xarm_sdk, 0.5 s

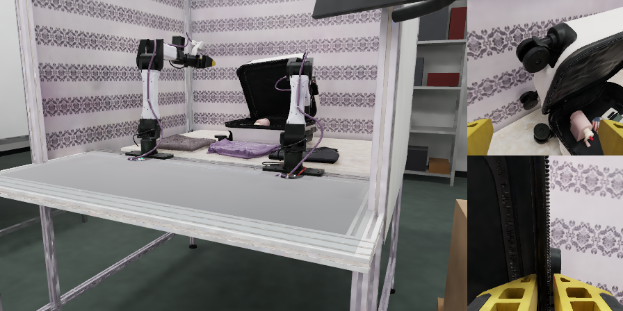R 577 -191 294, 90 9 43, 2 -99 16, 9. L 482 290 379, 79 -60 -15, -60 -80 2, 74. Camera -1213 -687 312, 88 44 -20, 45 -89 0
right.set_servo_cartesian([577.3, -191.0, 293.8, 20.1, -63.0, 163.4])
right.set_gripper_position(84)
left.set_servo_cartesian([482.5, 290.2, 379.4, 173.5, -81.3, -30.7])
left.set_gripper_position(680)

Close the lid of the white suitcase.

right.set_servo_cartesian([572.9, -186.5, 276.0, 18.2, -61.9, 167.2])
right.set_gripper_position(0)
left.set_gripper_position(678)
